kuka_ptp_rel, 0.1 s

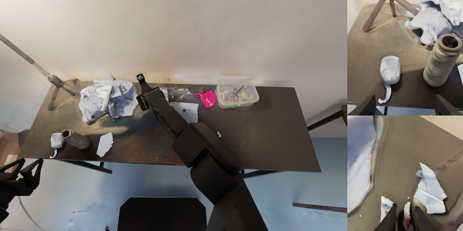R joints -50 0 57 -45 -42 -7 45, 615 36 19, 50 30 -82, 50 -87 -1, 18. L joints -31 -44 7 129 40 22 -33, 308 357 149, 87 1 -50, 1 -100 0, 55. Camera 229 -97 659, 43 2 -90, 1 -100 -2

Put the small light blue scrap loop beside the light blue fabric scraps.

R: PTP_REL {A1 0.96, A2 1.97, A3 0.13, A4 -4.35, A5 0.08, A6 -1.60, A7 0.88}
R: GRIP(17.5)
L: GRIP(55.7)
